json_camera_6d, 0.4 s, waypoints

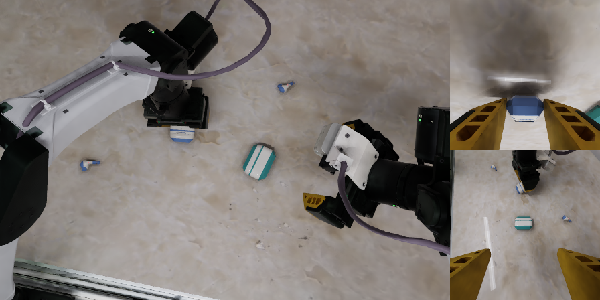R 145 28 633, -62 -13 78, 44 -88 20, 87. L -77 -50 782, 9 32 94, 99 5 -11, 44. Camera 769, 0 -23 -97
{"right": {"position": [0.145, 0.028, 0.633], "rotation": [-0.653, -0.465, -0.597, 0.439, -0.876, 0.202], "gripper": 0.087}, "left": {"position": [-0.077, -0.050, 0.782], "rotation": [0.078, -0.945, 0.317, 0.993, 0.046, -0.108], "gripper": 0.044}}

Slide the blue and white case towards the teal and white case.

{"right": {"position": [0.145, 0.028, 0.634], "rotation": [-0.652, -0.473, -0.592, 0.447, -0.871, 0.204], "gripper": 0.088}, "left": {"position": [-0.081, -0.048, 0.762], "rotation": [0.474, -0.854, 0.213, 0.880, 0.455, -0.137], "gripper": 0.000}}
